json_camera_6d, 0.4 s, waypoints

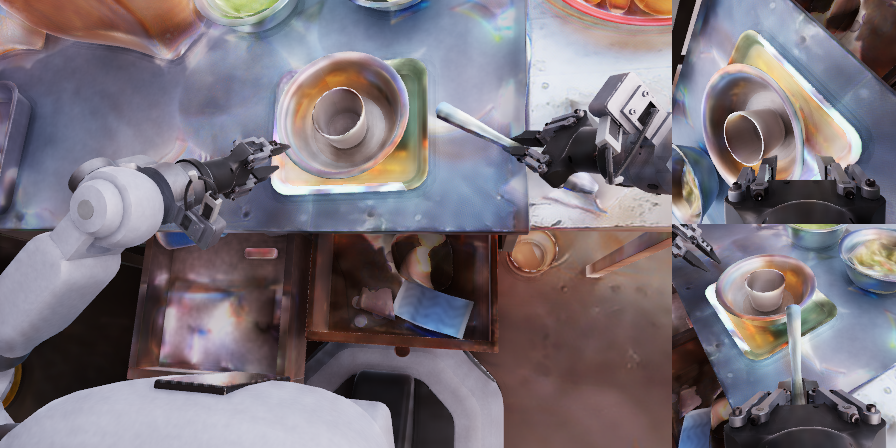R 234 -105 698, -34 -18 92, 56 -83 5, 13. L -90 -106 836, 55 -29 78, -47 66 58, 44. Camera 1059, -25 -22 -94
{"right": {"position": [0.234, -0.105, 0.698], "rotation": [-0.755, -0.535, -0.379, 0.562, -0.826, 0.046], "gripper": 0.013}, "left": {"position": [-0.090, -0.106, 0.836], "rotation": [0.687, 0.689, -0.231, -0.472, 0.665, 0.579], "gripper": 0.044}}

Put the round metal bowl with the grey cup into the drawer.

{"right": {"position": [0.234, -0.105, 0.698], "rotation": [-0.755, -0.535, -0.378, 0.562, -0.826, 0.046], "gripper": 0.000}, "left": {"position": [-0.074, -0.111, 0.865], "rotation": [0.686, 0.690, -0.230, -0.473, 0.664, 0.579], "gripper": 0.045}}
